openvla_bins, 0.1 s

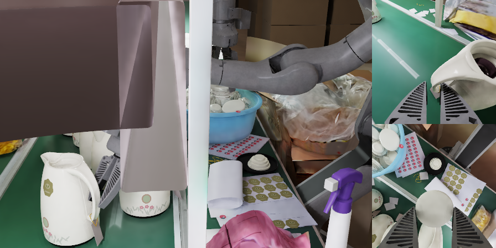R 100 -116 1327, 1 92 38, 62 30 -73, 84. L -208 179 1103, -44 89 -10, -70 -27 66, 31. Camera 714, 0 -93 -38

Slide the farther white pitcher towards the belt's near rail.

128 128 128 128 128 128 129 128 128 129 129 127 127 0
